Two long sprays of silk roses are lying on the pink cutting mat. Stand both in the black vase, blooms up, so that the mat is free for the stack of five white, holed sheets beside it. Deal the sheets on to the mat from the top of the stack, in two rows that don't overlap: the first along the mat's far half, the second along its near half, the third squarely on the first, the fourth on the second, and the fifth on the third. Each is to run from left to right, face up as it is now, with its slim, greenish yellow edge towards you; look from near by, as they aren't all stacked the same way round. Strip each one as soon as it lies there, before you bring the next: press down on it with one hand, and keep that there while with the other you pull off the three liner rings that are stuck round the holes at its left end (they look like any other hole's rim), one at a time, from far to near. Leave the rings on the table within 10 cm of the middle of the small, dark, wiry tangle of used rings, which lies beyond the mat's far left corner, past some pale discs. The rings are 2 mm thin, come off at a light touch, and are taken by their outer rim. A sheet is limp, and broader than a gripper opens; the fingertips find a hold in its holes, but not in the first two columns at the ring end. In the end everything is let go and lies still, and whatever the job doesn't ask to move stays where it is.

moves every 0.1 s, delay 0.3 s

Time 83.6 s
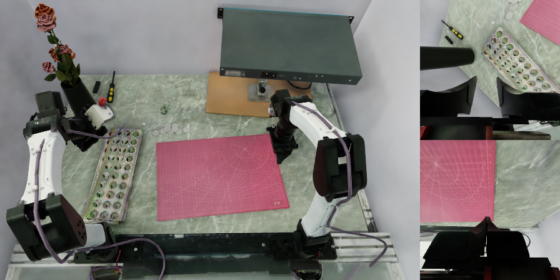C558 R564725365501600499600499509000 L410699375523579557559535428049

L512526477482521515500
L511528476481521515500
L511529474481520515500
L511530473480521515500
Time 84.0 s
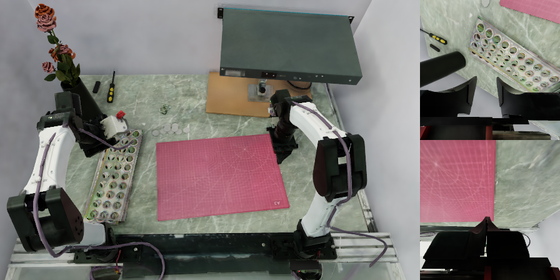C558 R564725365501600499600499509000 L415706371521589540539531413049

L511532471480520515500
L510532470479520515500
L506525474483515512500
L503522477486512510491
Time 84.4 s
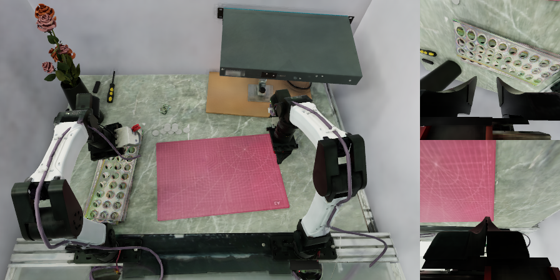C558 R564725365501600499600499509000 L419713368514596524517522404049

L500520479488509508491
L501521479488508507493
L503520482489508506500
L502516484491506504500
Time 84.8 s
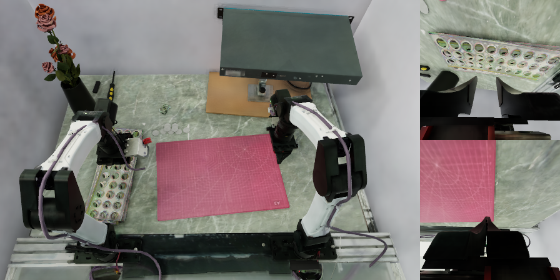C558 R564725365501600499600499509000 L422720364506599511502511401044

L501513487493505503486
L500513488494504502486
L501514488494504502490
L502516487493504502500
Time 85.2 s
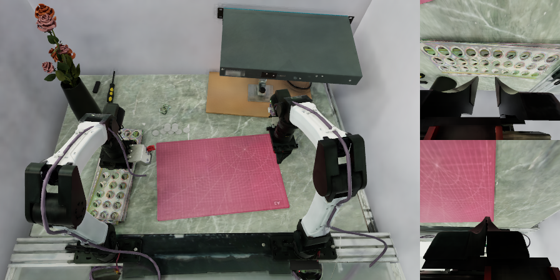C558 R564725365501600499600499509000 L422724362501600505496505400037

L502513488494504502500
L501510489494504502500
L501507489495503501500
L501506489495503501500
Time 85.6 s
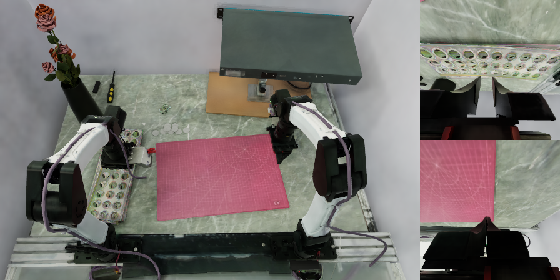C558 R564725365501600499600499509000 L422727361500600504495504400028

L501506488495503501500
L501506487494503501500
L501505489495503501500
L500503492496502500500
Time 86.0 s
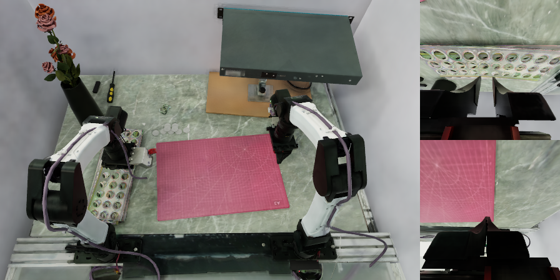C558 R564725365501600499600499509000 L423727362500600504495504400028

L499502493497501500500
L499501494
L499500496
hold
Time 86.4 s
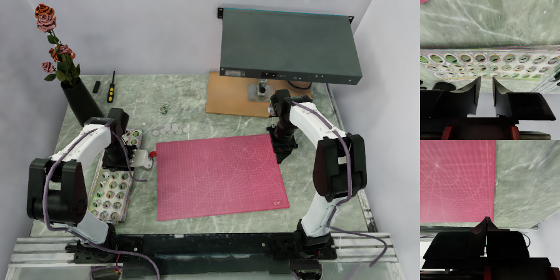C558 R564725365501600499600499509000 L423729360499600502492502400028

hold
hold
hold
hold
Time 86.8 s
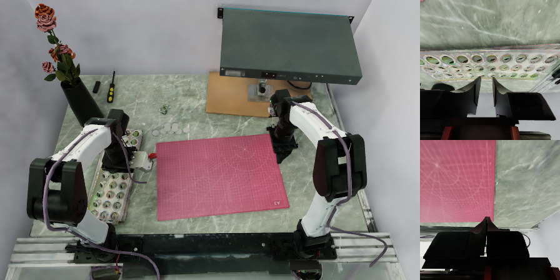C558 R564725365501600499600499509000 L423729359499600500491499400028

L501506502
L501512501
L500513501
L500515503
L500513506
L501513507
L501509507
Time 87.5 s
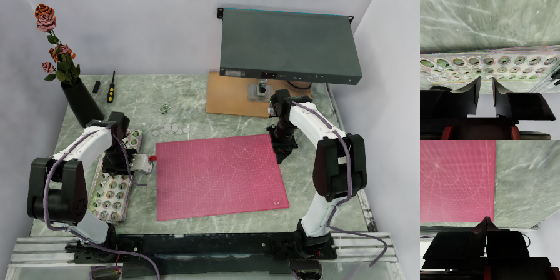C558 R564725365501600499600499509000 L423731357499600498491498400028

L501509508
L501509508
L501509507
L501509506
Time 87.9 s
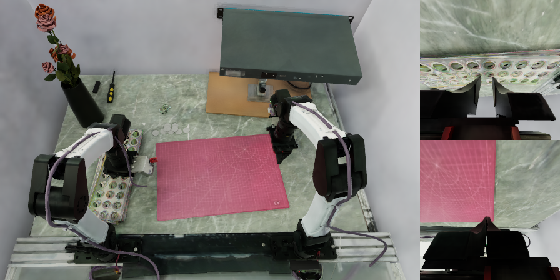C558 R564725365501600499600499509000 L423734357499600498491498400028

L501509507
L501507507
L500505506
L500503505
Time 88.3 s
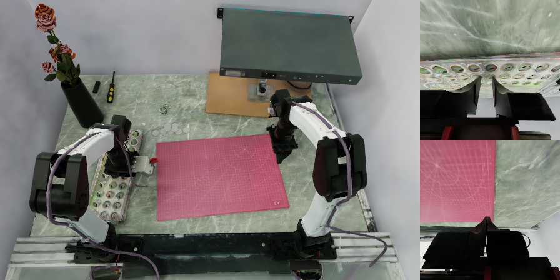C558 R564725365501600499600499509000 L423737358499600498491498400028

L501502504
L501502504
L500502504
L500502503
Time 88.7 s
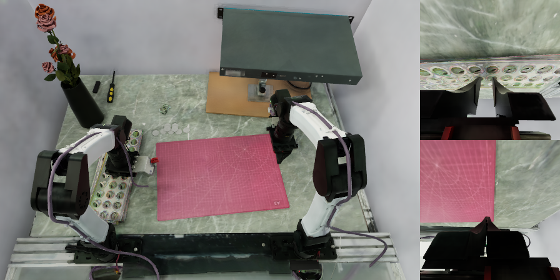C558 R564725365501600499600499509000 L423737359499600499491499400028

L500502502
hold
hold
L500501500500500500473
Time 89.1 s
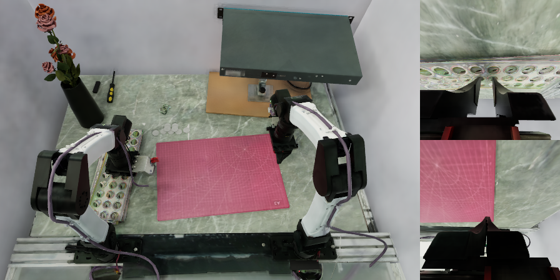C558 R564725365501600499600499509000 L423738359499600500491499400028

L500501500499500500473
L501501500499500500483
L501501500500500500492
L501501500500500500492
L501501500499499500492
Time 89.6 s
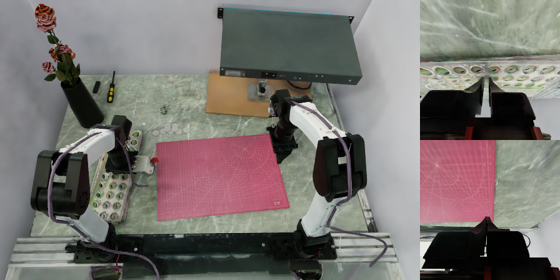C558 R564725365501600499600499509000 L423738359499600500491499400009

L501486500
L501471500
L502458502
L503448503501498499492
L511451503502493499491
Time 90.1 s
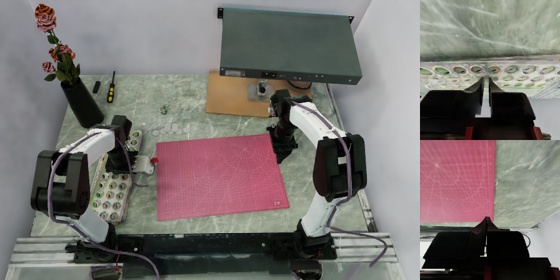C558 R564725365501600499600499509000 L423737359499600499491499400009

L519457500501488499491
L530470500500480498491
L539479501500474498491
L542486503499470497491
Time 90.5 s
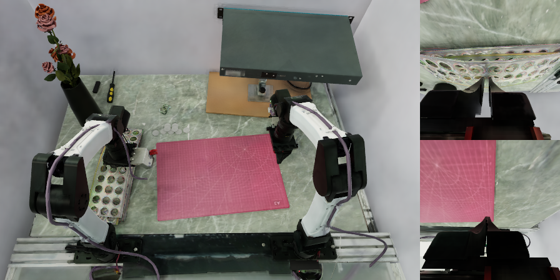C558 R564725365501600499600499509000 L423727362499600500493500400009

L543490504499467497491
L543489506500465497491
L544488507501465497491
L545488507501464497491
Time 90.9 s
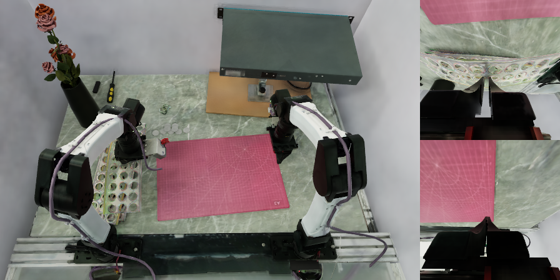C558 R564725365501600499600499509000 L434723364500600499511500401009

L546489507501464496491
L546489507500464496491
L546488507501465496491
L547488508501465497491
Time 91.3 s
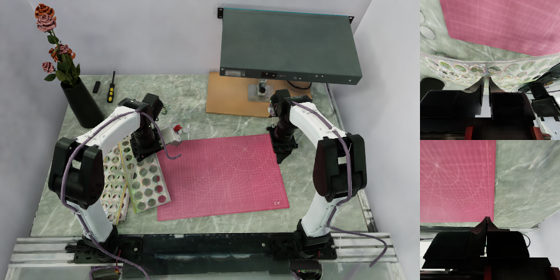C558 R564725365501600499600499509000 L446723367501600500538499408009

L547487507501465497491
L547487507500465497491
L546488507500465496491
L545488507500466496491
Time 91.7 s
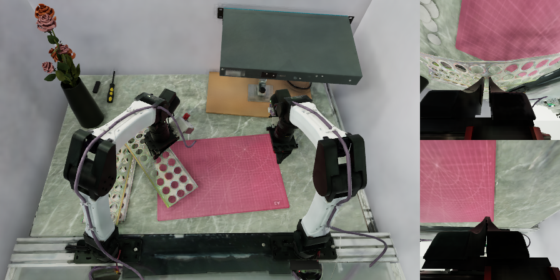C558 R564725365501600499600499509000 L459723370503600501563499422009

L546488507501466497491
L547487507501466497491
L547487507501466497491
L546487507501466497491
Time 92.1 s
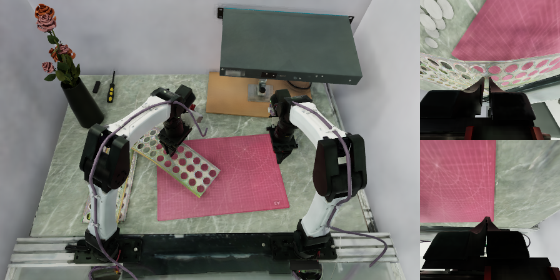C558 R564725365501600499600499509000 L472723373504600502583498444009

L544487507500466497491
L544488508500466498491
L541488507500468498491
L530488504501474499491
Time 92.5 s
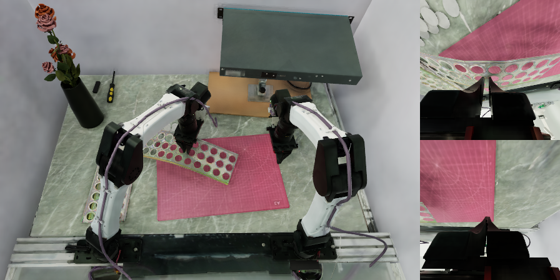C558 R564725365501600499600499509000 L486723376506600503595496469009

L524491501500478500491
L519493501500482500491
L519494503501485500491
L515498502501489500491
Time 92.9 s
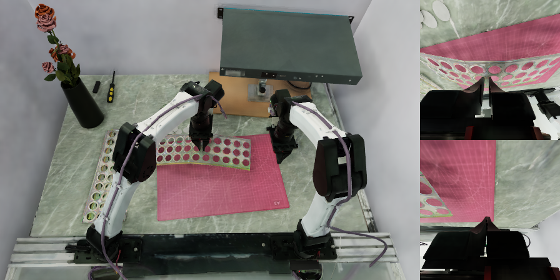C558 R564725365501600499600499509000 L497723379507600504600493494009

L511499501502492501491
L508498502502494501491
L507497503503496500491
L507497504503496500491
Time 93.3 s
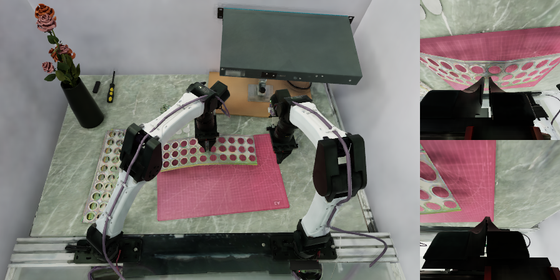C558 R564725365501600499600499509000 L502725379506600503600494506009

L507497504503497500491
L507498503503497500491
L507498503503498500491
L507494504504498500491
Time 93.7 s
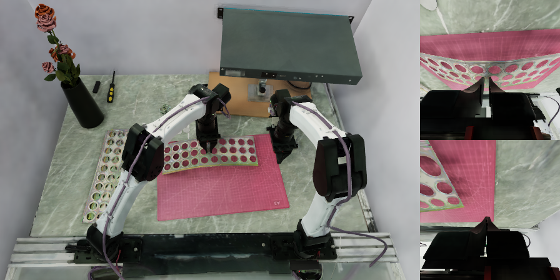C558 R564725365501600499600499509000 L502727379505600502600495508009

L506492504504498500491
L506492504504498500491
L506491505504498500491
L506490505504498499491
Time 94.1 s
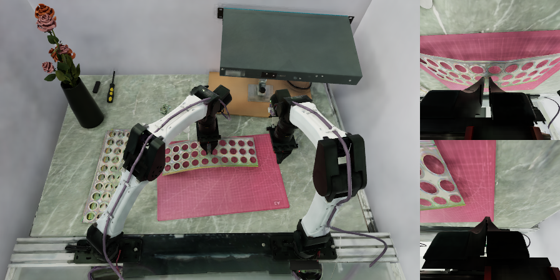C558 R564725365501600499600499509000 L503729378504600501600496509009

L504490504504499500491
L501494501
L499496500
L499496500
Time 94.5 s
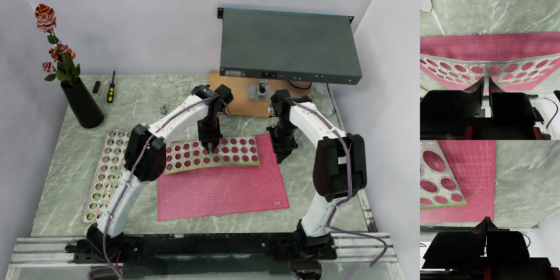C558 R564725365501600499600499509000 L504728379505600503599495510010

L499497500
L499497500
L500498500
hold
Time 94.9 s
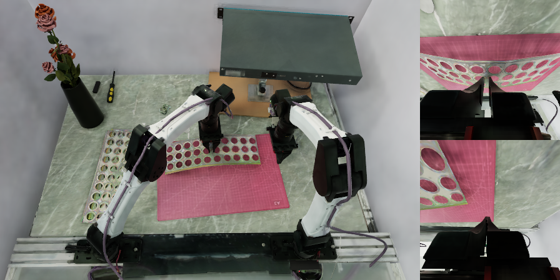C558 R564725365501600499600499509000 L505727380504600504599495510010

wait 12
L499506500499500500491
L499514499498500501491
L499521499497500502491
L499526499496500503491
L500529501496500503491
L500534501495500504491
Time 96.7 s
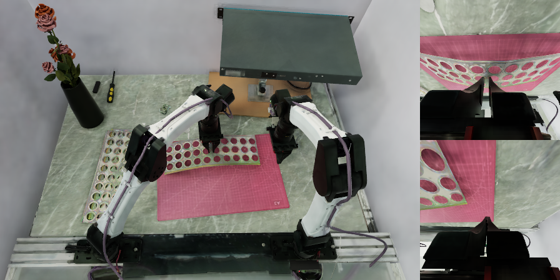C558 R564725365501600499600499509000 L504728379504600504599496510010

L500535501495500504491
L501532501496500503491
L502523503
L503518504
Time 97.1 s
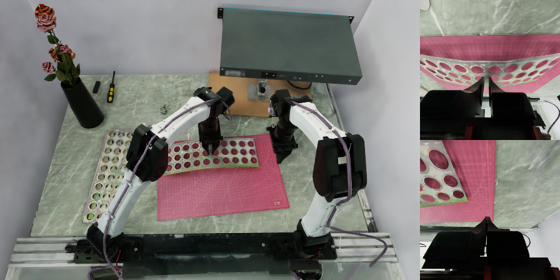C558 R564725365501600499600499509000 L504732379501600501599499510010

L502516503
L502516503
L501516502498500501517
L501516501498500501517
